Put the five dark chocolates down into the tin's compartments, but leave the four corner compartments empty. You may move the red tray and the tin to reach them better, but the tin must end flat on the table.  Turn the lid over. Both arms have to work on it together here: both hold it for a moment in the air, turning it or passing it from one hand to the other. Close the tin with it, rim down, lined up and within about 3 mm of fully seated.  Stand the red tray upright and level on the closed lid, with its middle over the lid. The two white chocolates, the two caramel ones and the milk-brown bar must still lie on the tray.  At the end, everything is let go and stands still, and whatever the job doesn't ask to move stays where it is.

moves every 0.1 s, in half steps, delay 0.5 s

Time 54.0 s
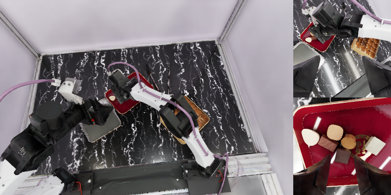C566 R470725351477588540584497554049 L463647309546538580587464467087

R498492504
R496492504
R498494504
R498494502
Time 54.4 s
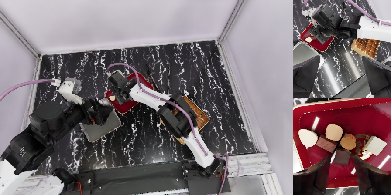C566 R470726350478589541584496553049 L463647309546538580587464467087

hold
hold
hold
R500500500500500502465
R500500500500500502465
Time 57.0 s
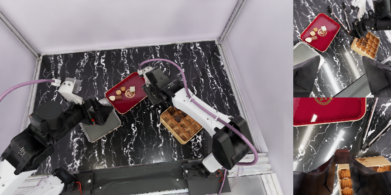C566 R515698336475587543583496556028 L463647309546538580587464467087

R602552437492486501490
R557564449490486501490
R522568460490484503490
R496544476494484503490
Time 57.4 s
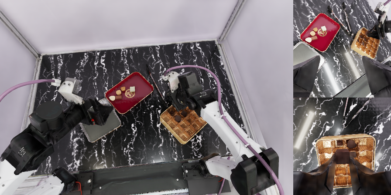C566 R540695328475586545582494557028 L463647309546538580587464467087

R491522489499486506490
R490506497501490506490
R490504497499492506490
R493506493498494504490
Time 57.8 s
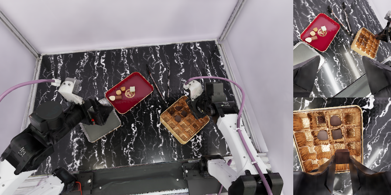C566 R555703321477588542582495557028 L463647309546538580587464467087

R493506493498494504490
R495508493498494504490
R497506494
R498506496
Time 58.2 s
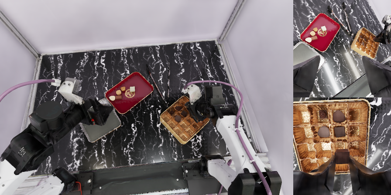C566 R555705320475587542580495559028 L463647309546538580587464467087

R498502498
hold
hold
hold
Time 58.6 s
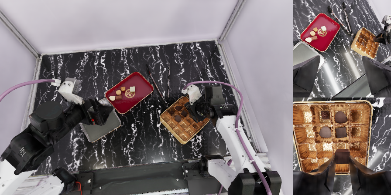C566 R554705320473587541579496561028 L463647309546538580587464467087

R502516500
R502528504
R502538504
R501538506
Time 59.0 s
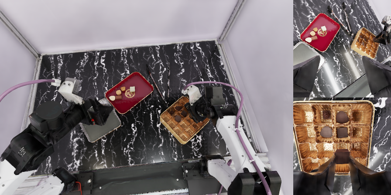C566 R554705320472587540578497562028 L463647309546538580587464467087

R501532506
R501528506
R501516508
R501506510
R501496512
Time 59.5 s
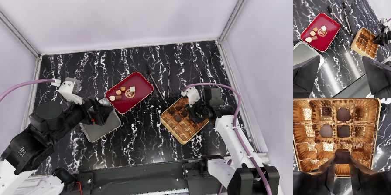C566 R554711318472588538578499562028 L463647309546538580587464467087

R501496510
R501496506
R502498504
R502498504
